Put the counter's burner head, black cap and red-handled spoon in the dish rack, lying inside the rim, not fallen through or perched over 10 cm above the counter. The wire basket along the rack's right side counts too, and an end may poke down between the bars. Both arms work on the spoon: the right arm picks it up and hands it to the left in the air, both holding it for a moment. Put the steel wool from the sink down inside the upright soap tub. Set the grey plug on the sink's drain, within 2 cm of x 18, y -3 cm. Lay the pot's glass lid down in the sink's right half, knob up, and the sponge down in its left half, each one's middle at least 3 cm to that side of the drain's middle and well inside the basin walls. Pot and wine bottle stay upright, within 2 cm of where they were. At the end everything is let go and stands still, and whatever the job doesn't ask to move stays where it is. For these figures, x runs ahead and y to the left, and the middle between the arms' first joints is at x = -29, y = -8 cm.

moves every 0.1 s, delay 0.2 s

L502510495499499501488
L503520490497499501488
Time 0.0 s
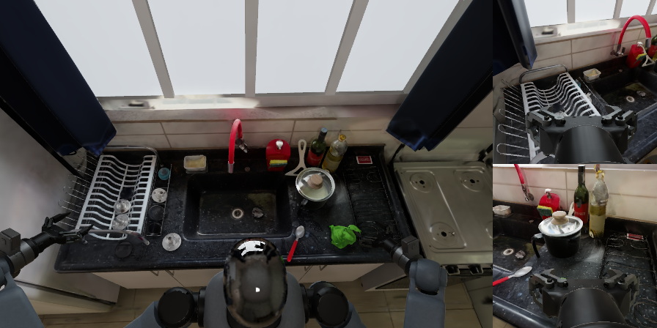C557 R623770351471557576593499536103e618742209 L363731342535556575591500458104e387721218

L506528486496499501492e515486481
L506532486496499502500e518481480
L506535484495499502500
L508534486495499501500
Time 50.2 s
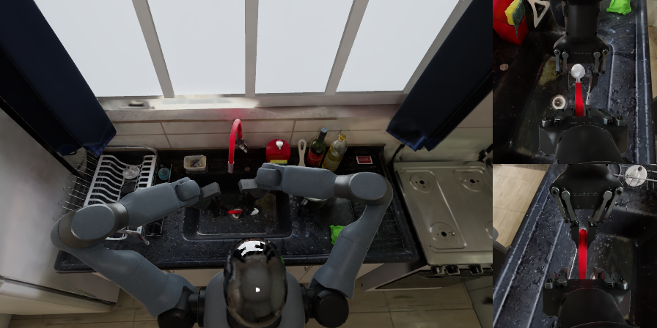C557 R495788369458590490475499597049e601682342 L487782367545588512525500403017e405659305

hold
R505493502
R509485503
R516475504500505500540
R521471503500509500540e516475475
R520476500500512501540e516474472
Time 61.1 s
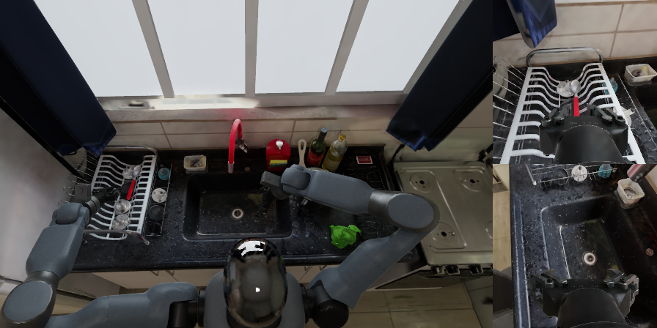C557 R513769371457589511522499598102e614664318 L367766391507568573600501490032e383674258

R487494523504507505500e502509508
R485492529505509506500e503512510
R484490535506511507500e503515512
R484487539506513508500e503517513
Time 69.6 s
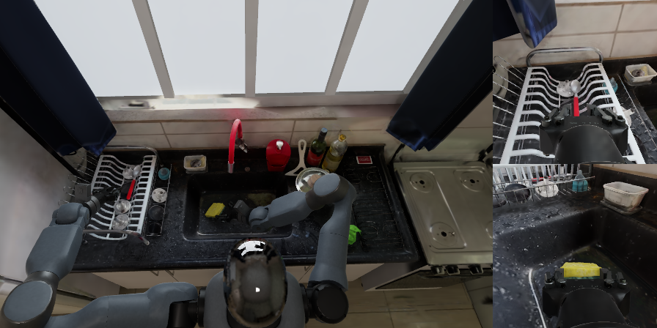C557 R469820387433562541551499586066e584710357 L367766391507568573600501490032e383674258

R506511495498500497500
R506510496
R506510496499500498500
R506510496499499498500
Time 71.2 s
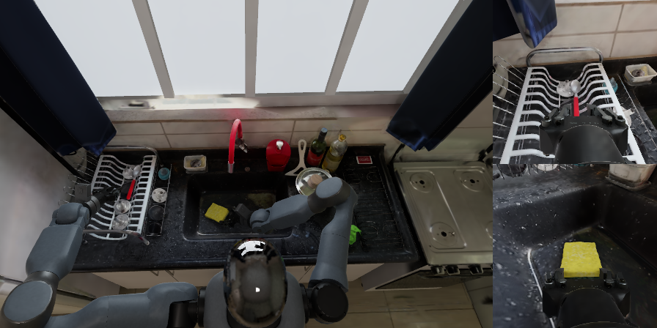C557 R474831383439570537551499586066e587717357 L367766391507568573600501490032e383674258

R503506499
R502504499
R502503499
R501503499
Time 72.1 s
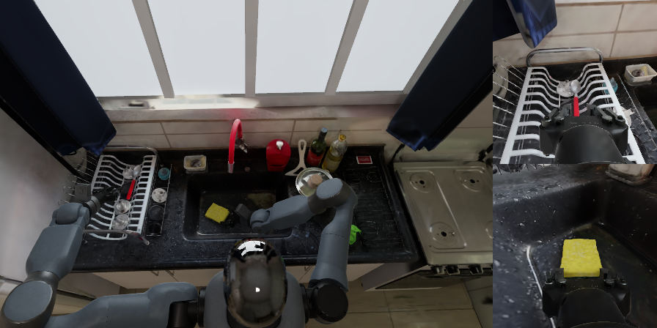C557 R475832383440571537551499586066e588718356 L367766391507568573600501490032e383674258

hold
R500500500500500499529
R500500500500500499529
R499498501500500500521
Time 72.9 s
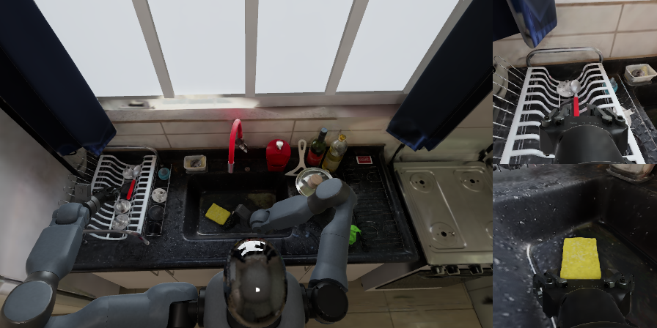C557 R475833383440571536551499586095e588717356 L367766391507568573600501490032e383674258

R502490500
R505481501
R509468506500504500460
R513460508499507500460
R514457514500511500466
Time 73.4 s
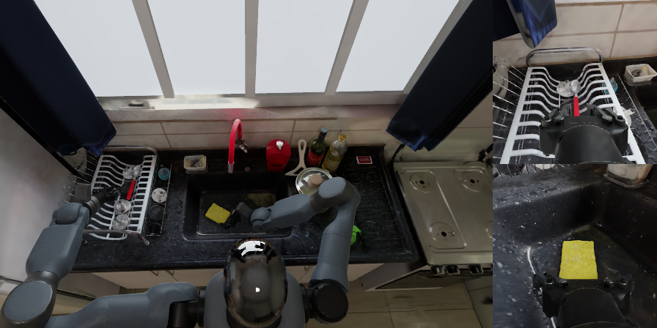C557 R477828384441572537552499585090e590714356 L367766391507568573600501490032e383674258

R517460519500515499485
R516464518499515499495
R515465518499514499500
R511473514500511499500
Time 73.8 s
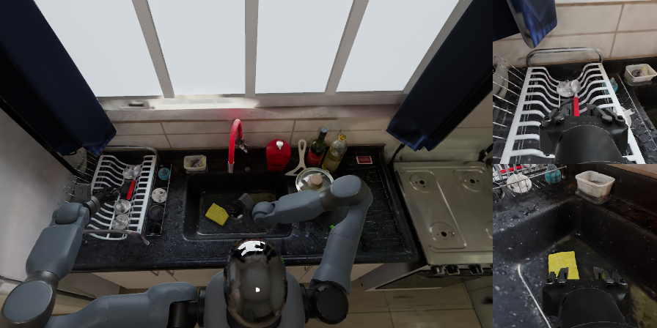C557 R484812390450573546567499574051e596705352 L367766391507568573600501490032e383674258

R508480510501507500500
R504491504500503500500
R502497502
hold
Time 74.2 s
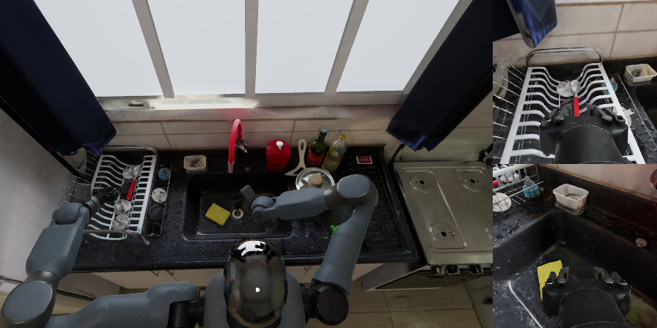C557 R489802396458574553577499564051e598700350 L367766391507568573600501490032e383674258

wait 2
R506504509499502499500e496494500
R520509532496506496500e487478500
R537505563495511495500e477461497
R548487589498515496500e473452493
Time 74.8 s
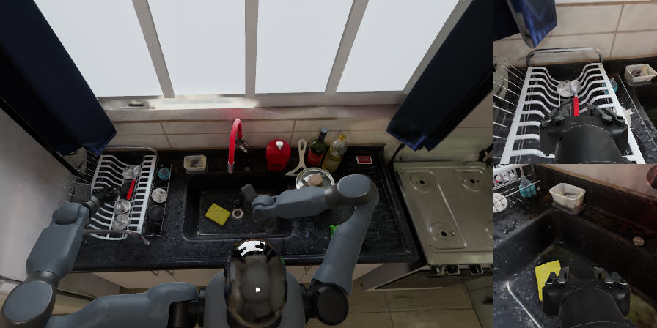C557 R492805399461577550579500561051e596695350 L367766391507568573600501490032e383674258

R547470592502515498500e474455490
R532467568504511500500e482469492
R515482531503505500500e493487496
R504497506
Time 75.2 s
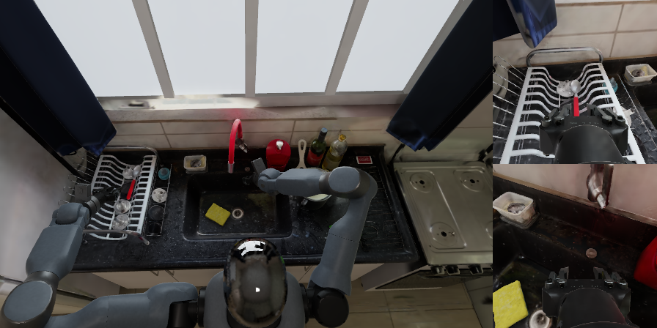C557 R509796430473578556589499545051e588681348 L367766391507568573600501490032e383674258

R500502499
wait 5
R498505503
R496510506
R496511509
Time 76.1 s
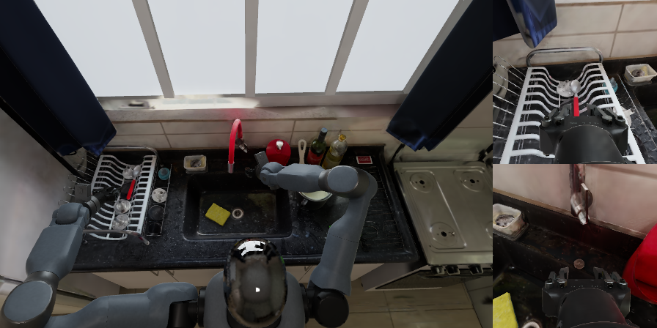C557 R510796432473578556590499544051e586680348 L367766391507568573600501490032e383674258

R496510510
R496510510e500516507
R496511509e502518507
R497511509
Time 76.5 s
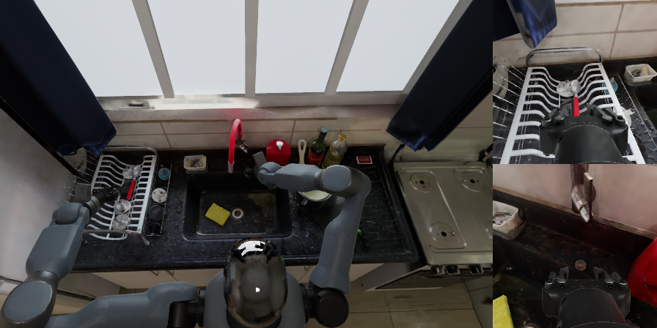C557 R508800434473578556589499545051e584683350 L367766391507568573600501490032e383674258

R497510511
R497506507
R498504505
R498503505e505512503
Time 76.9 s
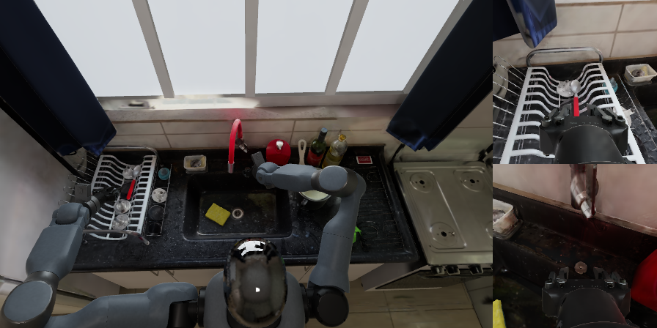C557 R506806437473579556590499544051e583689353 L367766391507568573600501490032e383674258

R498502504500500500460e505510502
R501500502500501501460
R501498502500501500461
R501499502500500500475
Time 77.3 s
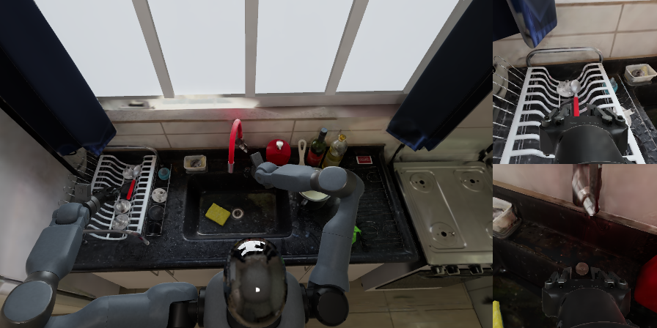C557 R505807438473579556589499545033e583692354 L367766391507568573600501490032e383674258

R500498502500500500475
R500498502501500500475
R500490497
R501483491
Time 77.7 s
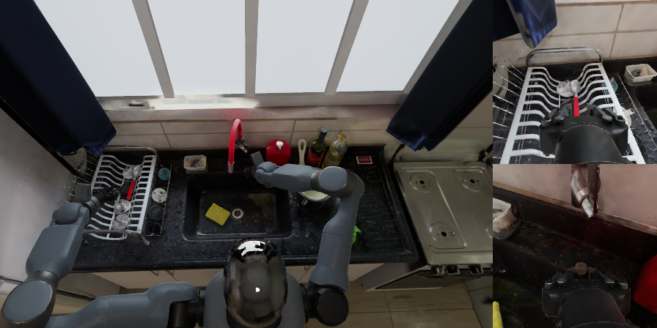C557 R506807439473579556590499544026e584691353 L367766391507568573600501490032e383674258

R501471481
R501465471
R498477479e515486490
R498493491e507498497
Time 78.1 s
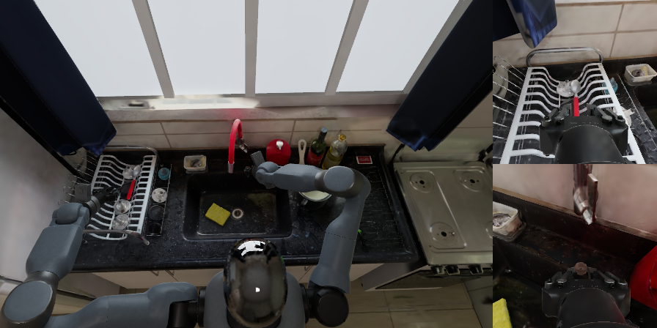C557 R506796432474578557590498544026e587686350 L367766391507568573600501490032e383674258

R501502498
hold
hold
R498512493e498504503
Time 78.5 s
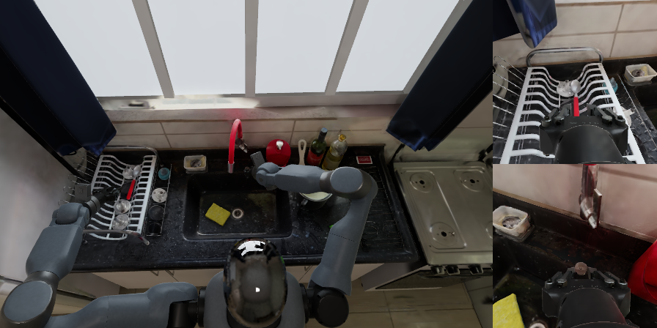C557 R506794430473578556590498544026e589684349 L367766391507568573600501490032e383674258

R490538475500497498490e489513509
R481567447500493497490e478524516
R476582421499491498490e471532519
R478579408497491500490e470535517
R482561414496492501490e473532513
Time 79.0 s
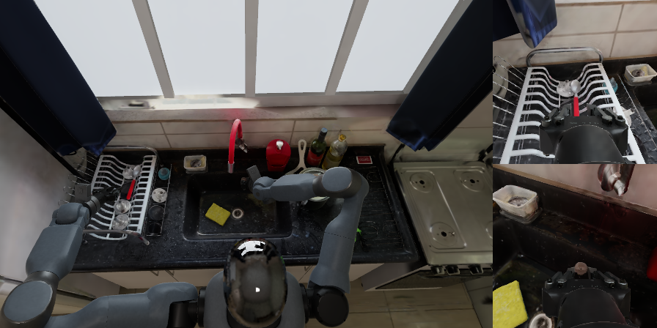C557 R499815414471577557587496550026e583692353 L367766391507568573600501490032e383674258

R489537440497495501490e482521508
R496515474e492509503
R499503494
hold
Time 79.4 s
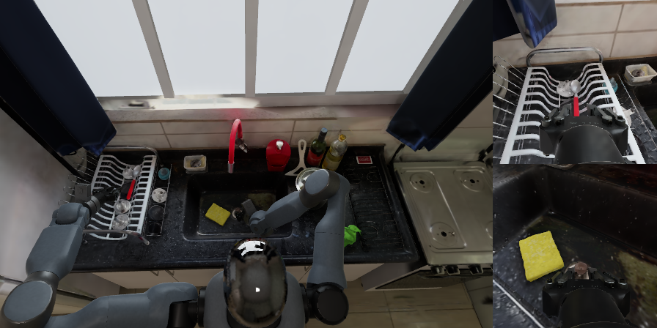C557 R494832390466579552583499556026e575701358 L367766391507568573600501490032e383674258

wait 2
R500502500
R500505500
R500505500500500500517e508511501
R500502501500500500517e509509500
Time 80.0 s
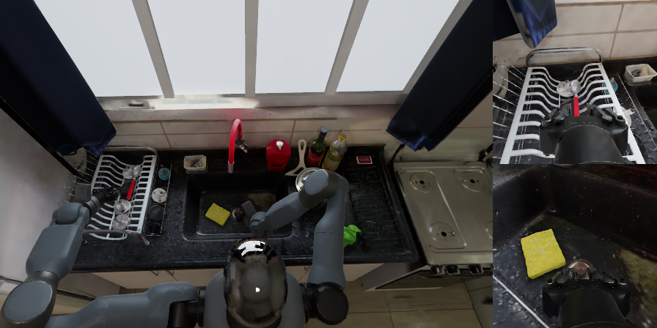C557 R494833390466578552583499556026e575702358 L367766391507568573600501490032e383674258

R500500501500501500514
hold
hold
hold
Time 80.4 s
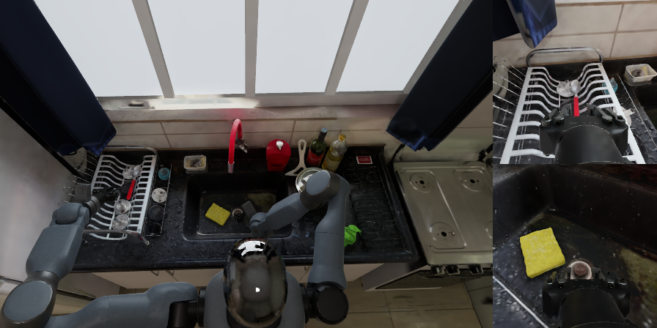C557 R494833390466578552583498556041e577703358 L367766391507568573600501490032e383674258

hold
R502489499
R504477497
R512460496500498501540e533475488
R519452493500496501540e543467481
R527449492501496501532
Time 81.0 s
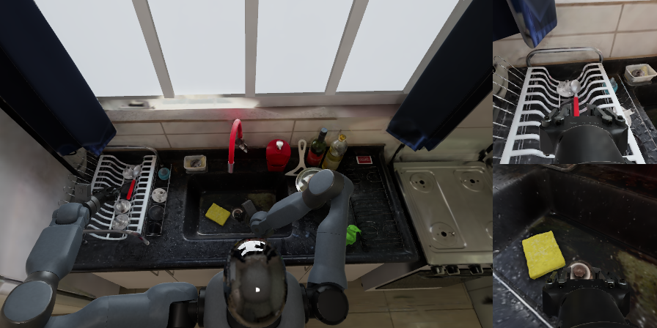C557 R495827389466578552582499557047e580699356 L367766391507568573600501490032e383674258

R529450489501494501514
R533452490500494500500
R533451491501494500500
R532450492502494501500
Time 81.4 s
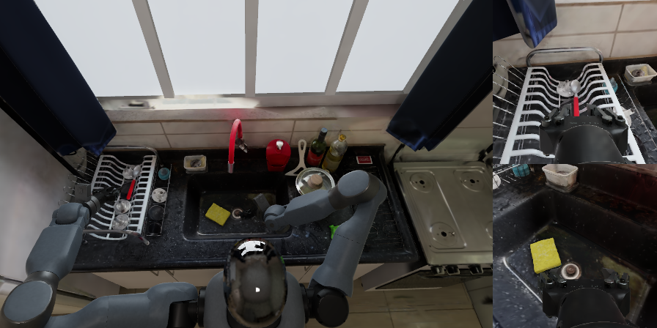C557 R506807386461578549578499562084e599684344 L367766391507568573600501490032e383674258

R532451492501495501500
R532451492501495501500
R532450493501495501500
R531452493501495501500
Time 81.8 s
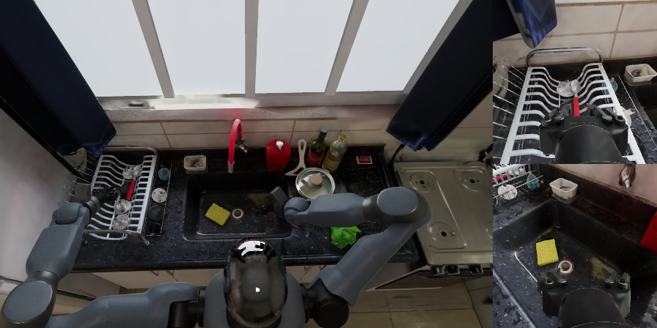C557 R519788382457577546572499569085e617672322 L367766391507568573600501490032e383674258

R530452495502495501500
R523462496502496501500
R517471499
R509486500e500491483
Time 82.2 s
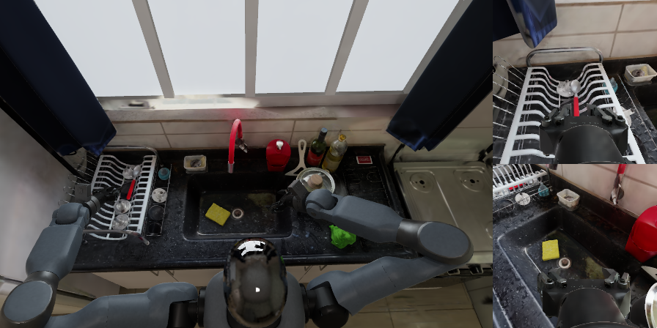C557 R533767378452576543566499575085e632671297 L367766391507568573600501490032e383674258

R503494502e494488494
R502500500
hold
hold
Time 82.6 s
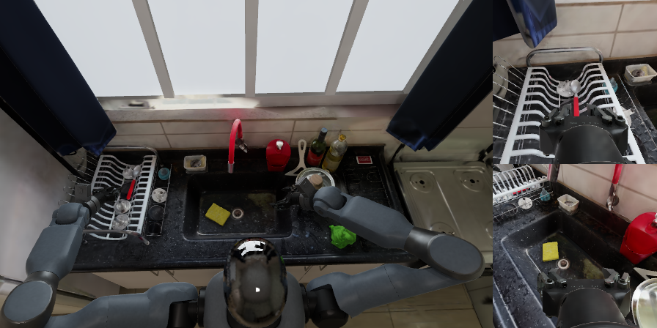C557 R535764378452576543566499575085e633671291 L367766391507568573600501490032e383674258

R506499505e500499498
R521496517500501501500e500498493
R542492532501504501500e501496486
R563490540502507501500e501496480
R579490538502508500500e502496477
